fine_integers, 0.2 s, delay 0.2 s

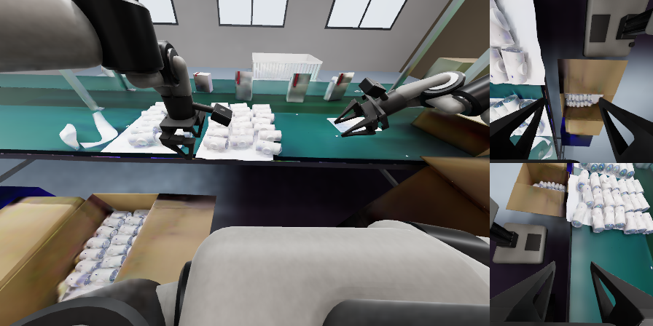R 448 -251 157, 13 68 -72, 98 0 18, 58. L 355 200 153, 3 1 -100, -100 1 -3, 89. Base. Camera 62 61 390, 69 -1 -72, 0 -100 2
44805,-25135,15734,-17674,-19012,-8822,5753,35451,19977,15340,-21930,22056,-161,8916,0,0,0

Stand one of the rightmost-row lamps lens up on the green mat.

44819,-25154,15762,-17675,-19024,-8820,5844,35451,19977,15339,-21912,22055,-142,8916,1703,916,-19
